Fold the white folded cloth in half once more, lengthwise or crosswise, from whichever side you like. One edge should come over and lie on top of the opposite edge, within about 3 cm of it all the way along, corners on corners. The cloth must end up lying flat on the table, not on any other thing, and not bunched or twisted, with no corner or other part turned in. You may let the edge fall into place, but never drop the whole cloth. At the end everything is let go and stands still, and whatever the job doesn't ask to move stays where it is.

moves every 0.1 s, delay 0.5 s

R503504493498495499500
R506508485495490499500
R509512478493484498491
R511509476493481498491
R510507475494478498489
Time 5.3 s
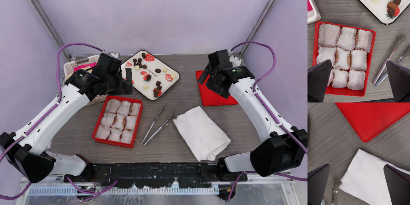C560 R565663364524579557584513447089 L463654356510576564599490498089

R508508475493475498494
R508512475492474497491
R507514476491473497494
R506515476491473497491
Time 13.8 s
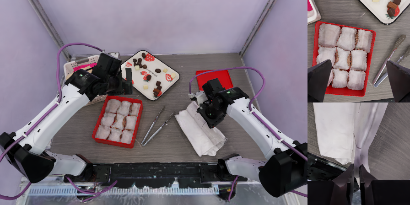C560 R560685325496599515579494561009 L463654356510576564599490498089

R480516494522508479500
R478517492522507479500
R482512496523508483500
R482507499523508486500
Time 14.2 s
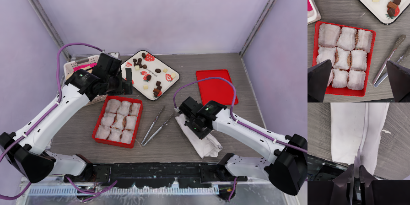C560 R552691317510597522576478562009 L463654356510576564599490498089

R484499504520507492500
R487493507516505496500
R491489509513504499521
R492486508510502500521
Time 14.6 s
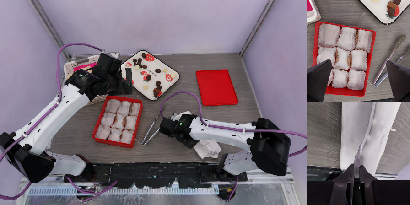C560 R546699312531589533568455558009 L463654356510576564599490498089

R492478507506500504517
R493469505501500508500
R499455508497499513500
R503444509493499518500
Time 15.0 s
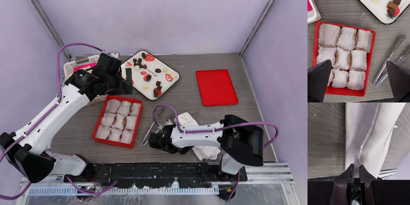C560 R542703309542581541565442549011 L463654356510576564599490498089

R512439513490499520500
R518439512488497519500
R524441513486495517500
R527442513485494517500
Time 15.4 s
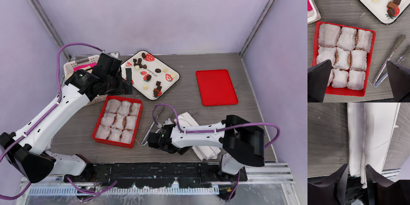C560 R540700310538583541569445547030 L463654356510576564599490498089

R520459508489493511500
R510475501493491506500
R502489494496490501500
R499492495498493500500
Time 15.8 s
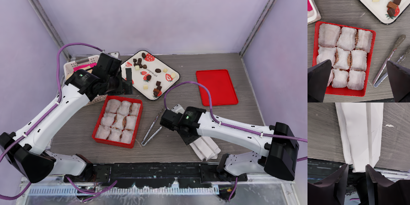C560 R542686314520592534581465546030 L463654356510576564599490498089

R499492499501496500500
R499492500502497500500
R499492502
R499493502
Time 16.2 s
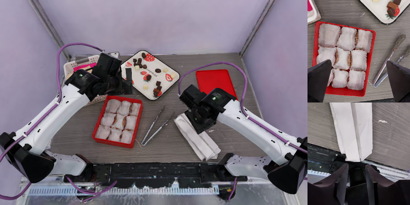C560 R549674318506597522585484549030 L463654356510576564599490498089

R500495502
R501498501
R501499501
R501499502
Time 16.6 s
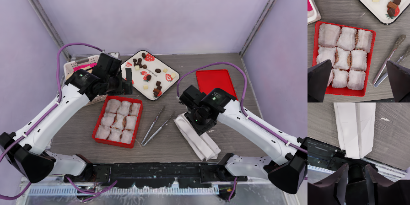C560 R549673316505598520583485554030 L463654356510576564599490498089

R501499502
R501500502
hold
hold
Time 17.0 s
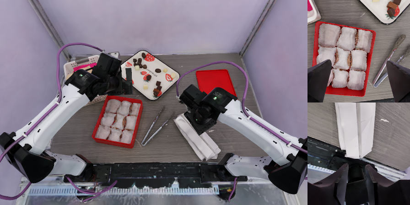C560 R549672316504598520583485554030 L463654356510576564599490498089

hold
hold
hold
hold
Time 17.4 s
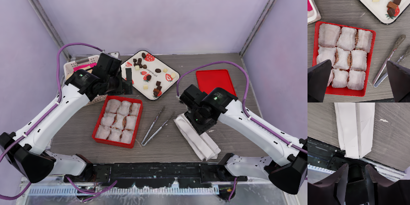C560 R549672317504598521583485554030 L463654356510576564599490498089

hold
hold
hold
hold
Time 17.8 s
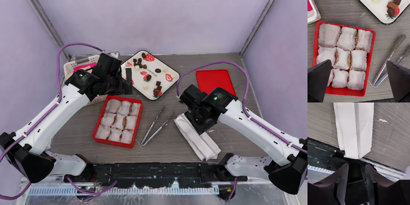C560 R549672317505598521582484554030 L463654356510576564599490498089

hold
hold
hold
hold
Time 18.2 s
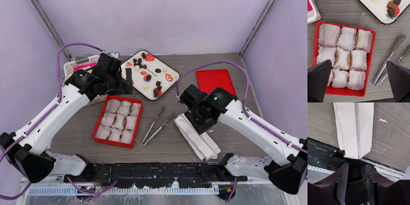C560 R549672317505598521582484554030 L463654356510576564599490498089

done
